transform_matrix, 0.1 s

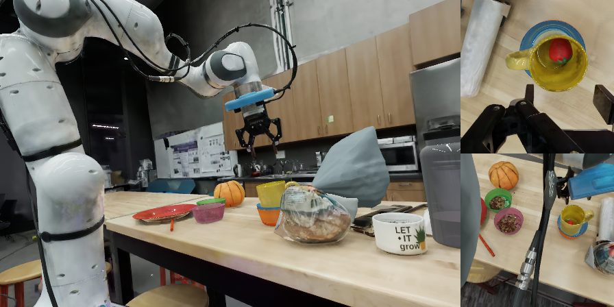R 413 -289 203, 5 -11 -99, -17 98 -12, 63. Camera -301 -552 195, 88 47 3, 47 -87 -12
matrix: -0.985 -0.166 0.050 0.413 -0.171 0.979 -0.113 -0.289 -0.030 -0.120 -0.992 0.203; gripper: 0.063

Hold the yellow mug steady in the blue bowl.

matrix: -0.987 -0.162 0.022 0.411 -0.163 0.981 -0.105 -0.286 -0.005 -0.107 -0.994 0.203; gripper: 0.088
